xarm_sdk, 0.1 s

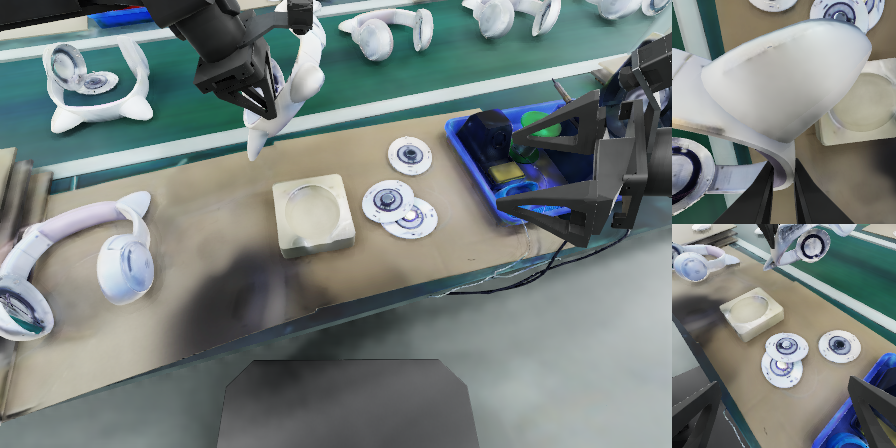R 427 -166 153, 37 78 -50, 90 -43 0, 99. L 553 115 131, 4 -34 -94, -100 -6 -2, 15. Base. Camera 220 27 397, 50 0 -87, 0 -100 0
right.set_servo_cartesian([427.4, -165.9, 153.4, -179.6, -60.0, 64.1])
right.set_gripper_position(845)
left.set_servo_cartesian([553.1, 115.3, 130.7, -178.6, -20.2, -87.0])
left.set_gripper_position(125)
base.move(0.0, 0.0, 0.0)

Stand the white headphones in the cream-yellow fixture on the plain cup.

right.set_servo_cartesian([427.4, -166.0, 153.3, -179.3, -60.0, 63.7])
right.set_gripper_position(843)
left.set_servo_cartesian([528.0, 107.6, 135.2, -180.3, -24.9, -85.2])
left.set_gripper_position(0)
base.move(-0.1, -0.1, 0.0)
